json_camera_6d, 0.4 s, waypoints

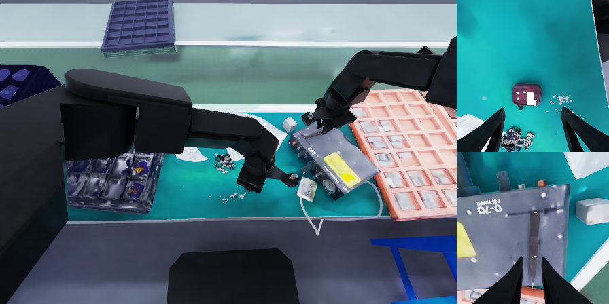R 297 -73 637, 0 51 86, -38 -80 47, 21. L 73 80 596, -1 51 86, -43 77 -46, 63. Base. Camera 603, 1 -50 -87
{"right": {"position": [0.297, -0.073, 0.637], "rotation": [-0.925, 0.329, -0.190, -0.380, -0.796, 0.471], "gripper": 0.021}, "left": {"position": [0.073, 0.080, 0.596], "rotation": [0.901, 0.380, -0.209, -0.434, 0.775, -0.460], "gripper": 0.063}, "base": [0.000, 0.000, 0.000]}

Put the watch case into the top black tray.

{"right": {"position": [0.296, -0.079, 0.630], "rotation": [-0.926, 0.327, -0.188, -0.377, -0.797, 0.471], "gripper": 0.022}, "left": {"position": [0.075, 0.081, 0.604], "rotation": [0.901, 0.380, -0.209, -0.434, 0.775, -0.460], "gripper": 0.063}, "base": [0.000, 0.000, 0.000]}
